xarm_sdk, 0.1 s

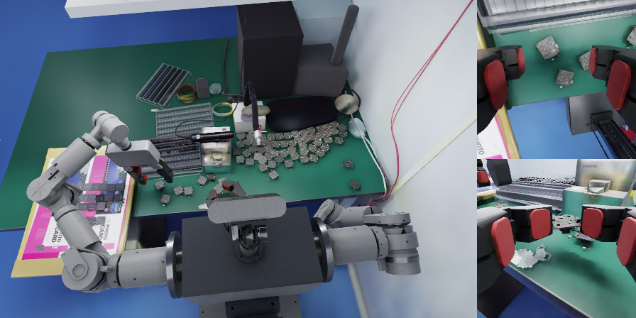R 392 101 70, 84 48 -24, 49 -87 -1, 10. L 462 367 93, -1 -14 -99, -16 -98 14, 106. Camera -160 24 1284, 50 -3 -87, -10 -99 -2
right.set_servo_cartesian([391.6, 100.6, 70.4, -178.3, -76.0, 27.9])
right.set_gripper_position(81)
left.set_servo_cartesian([461.5, 367.1, 93.1, 172.1, -0.8, -9.0])
left.set_gripper_position(850)

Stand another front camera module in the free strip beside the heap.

right.set_servo_cartesian([393.6, 100.8, 76.4, -177.2, -76.2, 26.7])
right.set_gripper_position(10)
left.set_servo_cartesian([460.0, 367.8, 90.2, 172.0, -0.4, -8.8])
